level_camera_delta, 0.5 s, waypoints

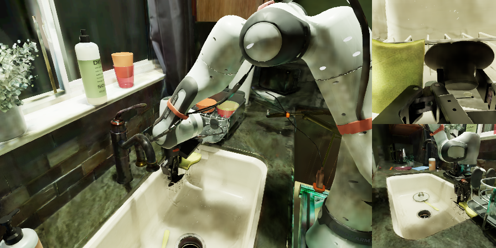R -56 601 724, 0 100 -1, -48 -1 -88, 41. Camera 521, 0 45 90, 100 0 0

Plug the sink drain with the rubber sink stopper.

R507427484501500500460
